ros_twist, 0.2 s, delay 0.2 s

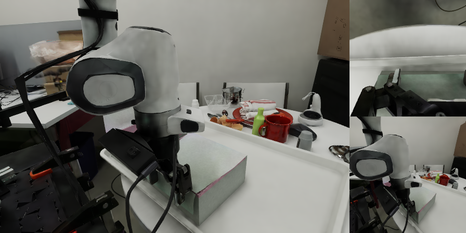R 335 -101 60, 0 1 -100, -2 100 1, 82. Camera 142 -382 390, 59 71 -39, 75 -66 -6

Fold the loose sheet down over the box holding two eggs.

twist: {linear: {x: 0.001, y: 0.000, z: -0.010}, angular: {x: 0.00, y: 0.00, z: -0.01}}
gripper: {position: 0.083}
